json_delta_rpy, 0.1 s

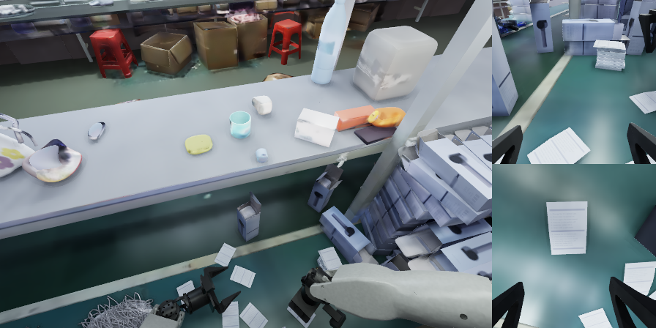R 335 -127 119, 1 0 -100, -71 71 0, 75. L 396 111 124, 48 -86 -16, -87 -49 0, 87. Base. Head 0 49. Camera 158 60 992, 66 0 -75, 0 -100 0

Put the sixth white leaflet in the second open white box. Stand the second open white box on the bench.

{"right": {"grip": 0.84}, "left": {"position": {"x": 11.2, "y": 6.3, "z": -2.8}, "rotation": {"roll": 0.2, "pitch": 0.2, "yaw": 0.3}, "grip": 0.98}}
